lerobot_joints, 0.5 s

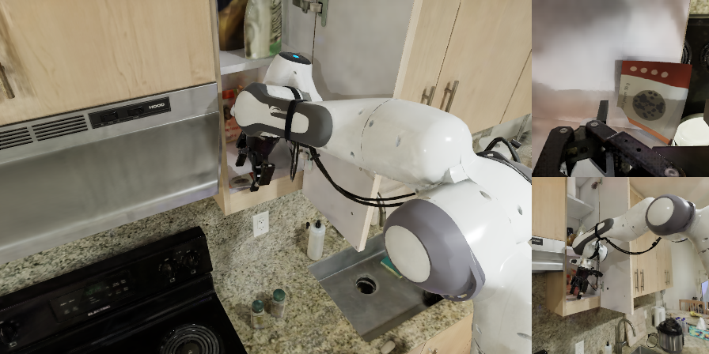R joints 15 15 -8 -92 19 118 -95, 684 149 675, 17 29 -94, -98 -8 -20, 88. Camera -60 385 1276, 74 -29 -61, -37 -93 0
{"j1.pos": 14.9, "j2.pos": 14.8, "j3.pos": -8.4, "j4.pos": -91.6, "j5.pos": 19.4, "j6.pos": 118.4, "j7.pos": -95.4, "grip.pos": 100}

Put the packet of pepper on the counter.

{"j1.pos": 15.2, "j2.pos": 15.6, "j3.pos": -8.2, "j4.pos": -95.3, "j5.pos": 20.4, "j6.pos": 123.8, "j7.pos": -96.0, "grip.pos": 99}
